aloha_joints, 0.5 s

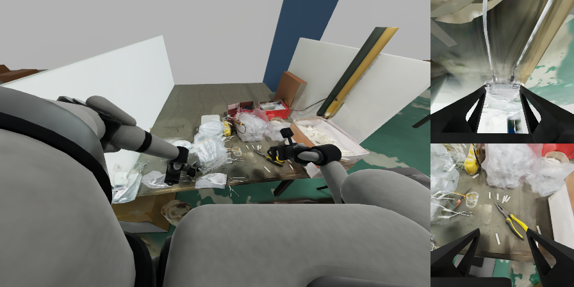R joints 21 37 17 -144 40 69 1, 477 -253 146, 68 15 -72, 21 -98 0, 89. L joints -70 33 -113 -82 27 50 -28, 383 309 30, -5 40 -91, -99 -10 1, 62. Torso joints 680. Base. Camera 66 62 629, 70 1 -72, 0 -100 -1
[-1.224, 0.582, -1.979, -1.436, 0.463, 0.866, -0.483, 0.69, 0.363, 0.654, 0.305, -2.508, 0.690, 1.204, 0.012, 0.99, 0.680, 0.000, 0.000, 0.000]

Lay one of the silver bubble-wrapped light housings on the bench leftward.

[-1.189, 0.573, -1.976, -1.406, 0.457, 0.866, -0.483, 0.24, 0.363, 0.654, 0.305, -2.508, 0.690, 1.204, 0.012, 0.99, 0.680, 0.000, 0.000, 0.000]
